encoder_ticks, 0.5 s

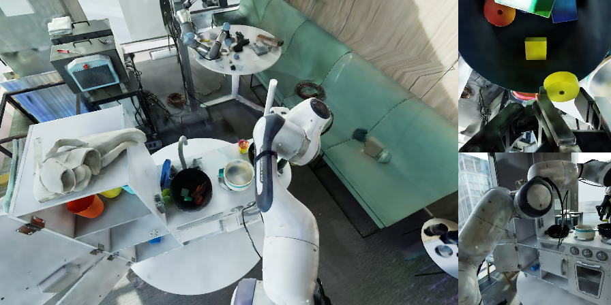R joints -22 37 -13 -51 32 98 -72, 726 -294 586, 35 24 -90, -60 80 -2, 36. Camera 298 -18 1284, 53 -19 -82, -33 -94 0
1798,2474,1897,1466,2418,3167,1224,36

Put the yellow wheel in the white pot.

1935,2297,1876,1206,2288,3252,1241,0
